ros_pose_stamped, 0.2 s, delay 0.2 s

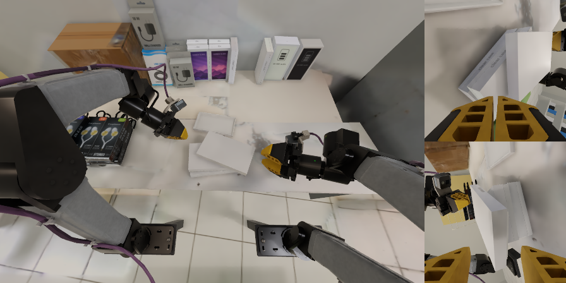R 229 -152 115, 34 86 -37, -26 -29 -92, 43. L 303 105 113, -22 -76 -62, -25 -57 78, 0. Camera 84 3 525, 43 2 -90, 1 -100 -2
right_pose: {position: {x: 0.2287, y: -0.1522, z: 0.1150}, orientation: {x: -0.802, y: 0.207, z: -0.069, w: 0.557}}
right_gripper: {position: 0.0427}
left_pose: {position: {x: 0.3032, y: 0.1054, z: 0.1134}, orientation: {x: 0.885, y: -0.162, z: -0.044, w: 0.435}}
left_gripper: {position: 0.0000}

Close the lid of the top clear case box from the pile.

right_pose: {position: {x: 0.2303, y: -0.1595, z: 0.1060}, orientation: {x: -0.844, y: 0.275, z: -0.083, w: 0.453}}
right_gripper: {position: 0.0140}
left_pose: {position: {x: 0.3056, y: 0.0818, z: 0.1045}, orientation: {x: 0.872, y: -0.158, z: -0.053, w: 0.460}}
